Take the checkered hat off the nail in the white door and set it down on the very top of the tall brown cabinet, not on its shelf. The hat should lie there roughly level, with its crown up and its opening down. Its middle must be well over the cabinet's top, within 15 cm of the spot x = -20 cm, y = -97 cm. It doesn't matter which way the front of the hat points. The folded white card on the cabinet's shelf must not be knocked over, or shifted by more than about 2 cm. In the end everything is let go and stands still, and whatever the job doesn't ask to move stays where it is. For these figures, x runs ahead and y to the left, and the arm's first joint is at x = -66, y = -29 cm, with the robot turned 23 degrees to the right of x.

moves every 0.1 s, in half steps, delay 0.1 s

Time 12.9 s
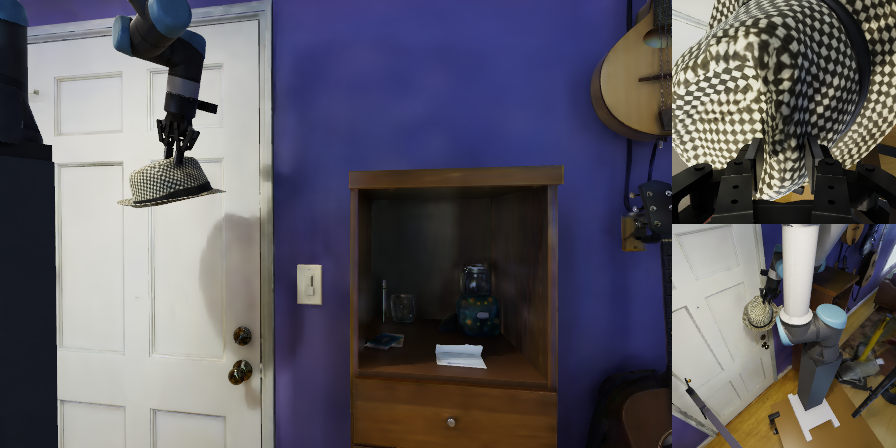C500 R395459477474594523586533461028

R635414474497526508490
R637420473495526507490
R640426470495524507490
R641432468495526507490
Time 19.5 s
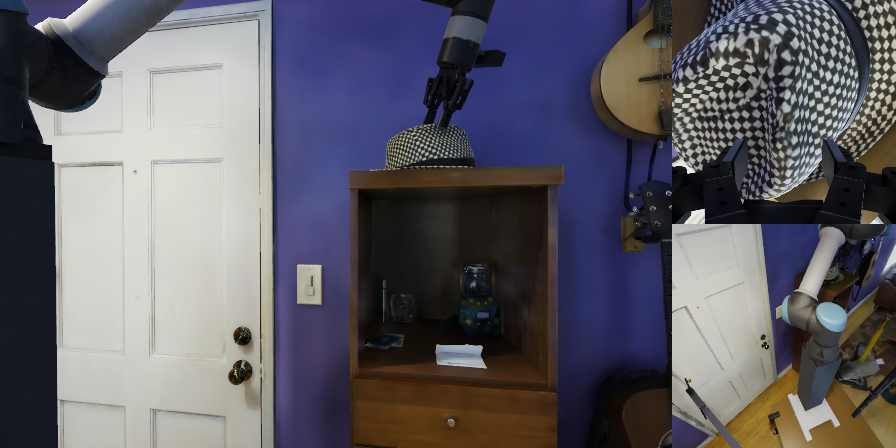C500 R553451436475592530526536410050

R509450484
R509438477
R504428469
R501422467
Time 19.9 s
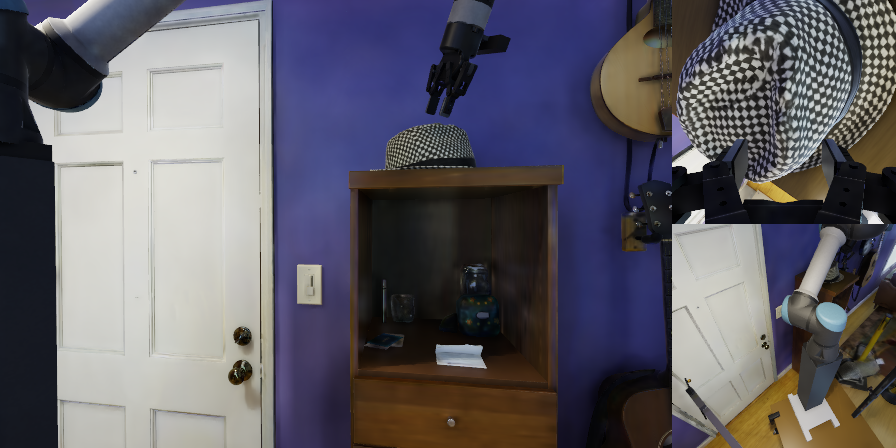C500 R554443433475592530525536410050

R496432471
R495440475
R496464485
R500478490
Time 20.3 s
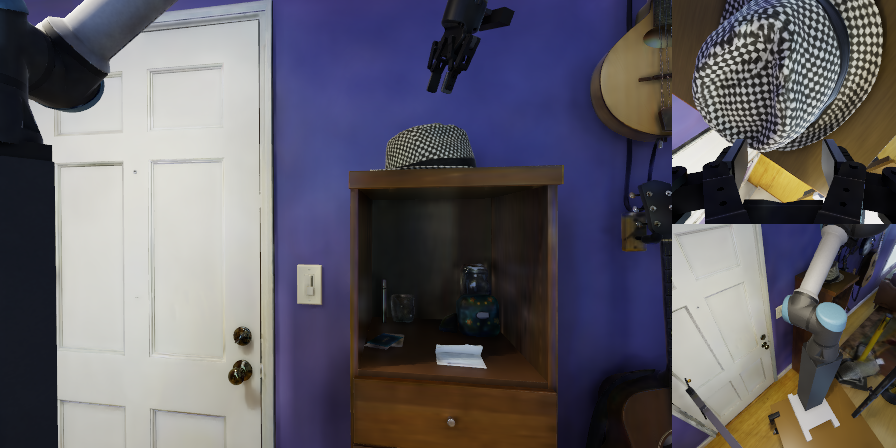C500 R553433429475592530525536410050

R502490497
R502490497
R501492498
R501496498
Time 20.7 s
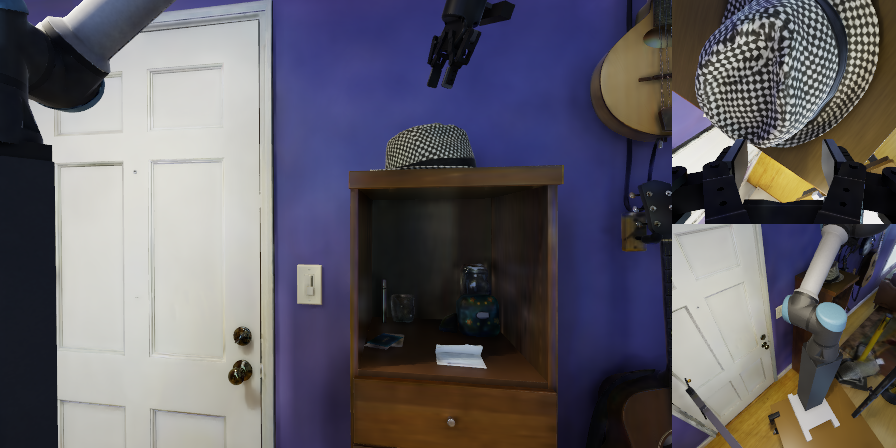C500 R553432428475592530526536410050

hold
hold
hold
hold
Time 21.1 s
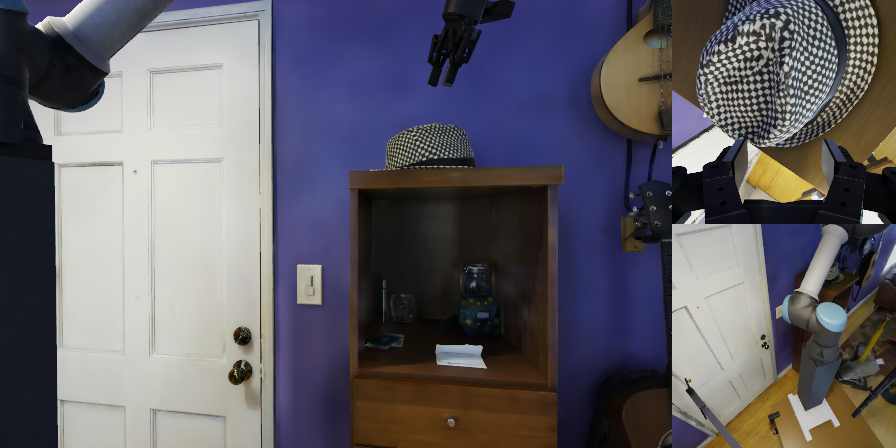C500 R554431428475592530526536410050

hold
hold
hold
hold
